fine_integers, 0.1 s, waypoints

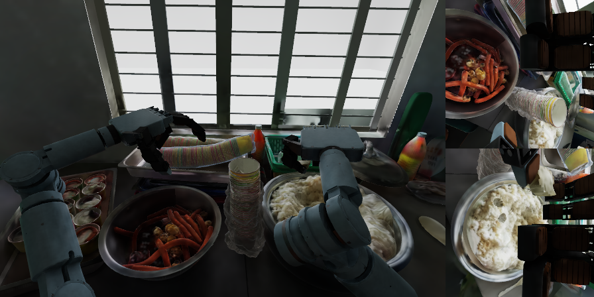R 510 -209 340, 16 -2 -99, -75 65 -13, 24, tips -72 -78 103, -74 -112 111, -51 -120 108, -14 -81 61, 5 -92 53. L 514 116 367, 7 -23 -97, 87 -46 17, 115, tips -79 57 118, -103 184 107, -80 198 102, -12 82 61, 8 92 53. Base. Camera 50 -1 617, 90 0 -44, 0 -100 0
50999,-20945,34036,-12505,27316,-1296,2358,-7218,-7815,10331,-7434,-11191,11137,-5074,-12015,10835,-1404,-8125,6124,542,-9183,5251,51366,11587,36690,24968,14836,-825,11517,-7917,5680,11787,-10343,18369,10720,-7999,19843,10206,-1203,8233,6125,827,9163,5276,0,0,0

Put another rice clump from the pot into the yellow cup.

50925,-20860,34384,-12505,27316,-1296,2344,-7229,-7825,10325,-7443,-11212,11147,-5060,-11980,10818,-1405,-8146,6172,543,-9192,5274,51370,11593,36655,24972,14833,-831,11634,-7836,5743,11753,-10269,18225,10789,-7954,19750,10259,-1203,8226,6110,827,9165,5281,-3,0,8
